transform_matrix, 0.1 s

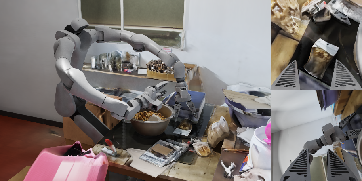R 585 -40 306, 36 92 13, -20 21 -96, 59. L 697 79 68, 23 -17 -96, -91 -39 -15, 119. Camera 982 -1597 871, -33 88 -34, 94 35 0
right matrix: 0.911 -0.200 0.360 0.585 -0.319 0.208 0.924 -0.040 -0.260 -0.957 0.126 0.306; gripper: 0.059
left matrix: 0.345 -0.910 0.231 0.697 -0.905 -0.387 -0.175 0.079 0.248 -0.149 -0.957 0.068; gripper: 0.119

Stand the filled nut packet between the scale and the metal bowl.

right matrix: 0.911 -0.200 0.360 0.585 -0.319 0.208 0.924 -0.040 -0.259 -0.958 0.126 0.306; gripper: 0.060
left matrix: 0.345 -0.909 0.232 0.697 -0.905 -0.388 -0.173 0.079 0.248 -0.151 -0.957 0.066; gripper: 0.120
